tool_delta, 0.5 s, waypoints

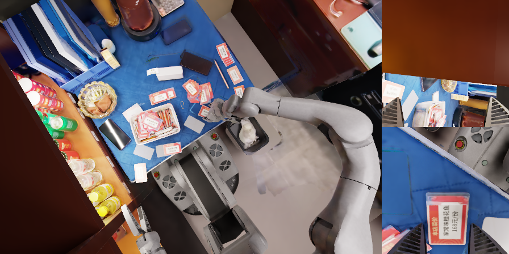R 91 1055 174, -25 96 11, -41 0 -91, 62. L -227 859 -244, -52 39 76, -23 -92 31, 119. Camera 1080, 0 100 9, 100 0 0

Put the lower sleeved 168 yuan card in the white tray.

R501500505500500500499
